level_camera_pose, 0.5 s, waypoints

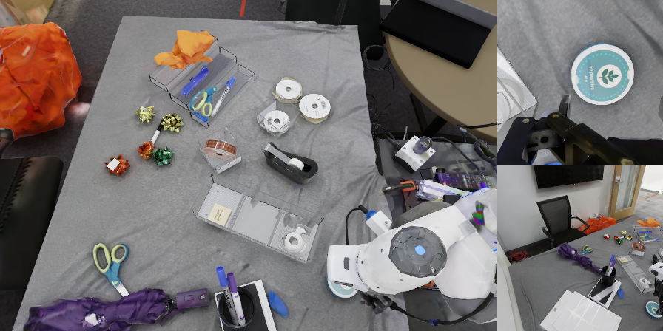R 231 778 91, 1 100 0, 58 0 -81, 87. Camera 852, 0 89 45, 100 0 0
R558695273501600500558500419087

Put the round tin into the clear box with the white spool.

R559711276500600500558500418088
